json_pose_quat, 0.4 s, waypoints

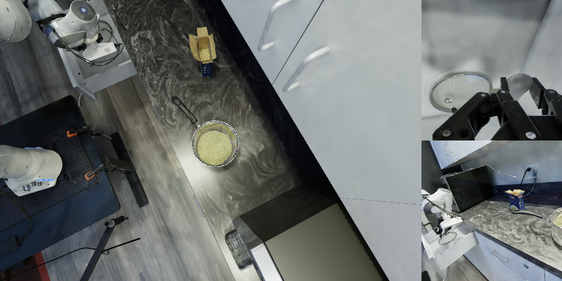R 375 429 -29, -30 38 -87, -95 -14 27, 33. Camera 577 -409 897, 10 18 -98, 88 -48 0
{"arm": {"position": [0.375, 0.429, -0.029], "rotation": [0.041, -0.714, 0.654, 0.248], "gripper": 0.033}}

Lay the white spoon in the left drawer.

{"arm": {"position": [0.346, 0.502, -0.117], "rotation": [0.021, -0.725, 0.633, 0.270], "gripper": 0.000}}
